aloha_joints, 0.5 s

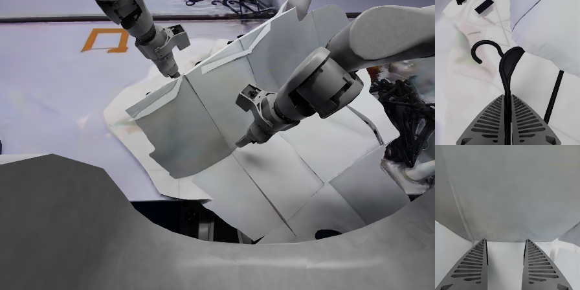R joints 20 -57 -111 -146 123 -41 -62, 217 -68 162, 33 18 -93, 75 -64 15, 76. L joints -21 55 99 -106 -65 61 -14, 453 168 182, 31 -19 -93, -85 -50 -18, 11. Base. Head 0 59. Camera -109 26 653, 51 1 -86, 0 -100 -1
[-0.370, 0.955, 1.734, -1.847, -1.130, 1.056, -0.238, 0.09, 0.352, -1.001, -1.933, -2.555, 2.144, -0.715, -1.088, 0.64, 0.000, 0.000, 0.000, 0.000, 1.036]

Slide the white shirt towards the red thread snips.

[-0.383, 1.001, 1.753, -1.869, -1.095, 1.034, -0.276, 0.00, 0.352, -1.001, -1.933, -2.555, 2.144, -0.715, -1.088, 0.65, 0.000, 0.000, 0.000, 0.000, 1.035]
